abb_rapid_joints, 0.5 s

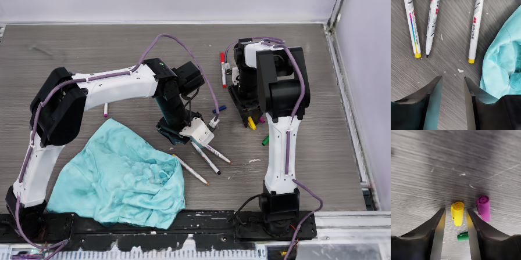R joints 7 117 77 -51 0 -12, 327 -269 13, -1 -1 -100, 33 -94 0, 28. L joints -55 123 99 -59 19 75, 231 -64 69, -20 -30 -93, -76 65 -4, 28. Camera -422 -101 1070, 56 -1 -83, -1 -100 0
T_ROB_R: MoveAbsJ [7.3,117.0,77.4,-51.1,0.4,-11.6], vmax, fine, tool0;
T_ROB_R: g_MoveTo 28.2;
T_ROB_L: MoveAbsJ [-54.7,122.5,99.3,-59.2,19.2,74.7], vmax, fine, tool0;
T_ROB_L: g_MoveTo 28.4;

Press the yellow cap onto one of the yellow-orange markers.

T_ROB_R: MoveAbsJ [7.4,118.6,77.2,-50.9,0.2,-11.0], vmax, fine, tool0;
T_ROB_R: g_MoveTo 17.2;
T_ROB_L: g_MoveTo 27.3;
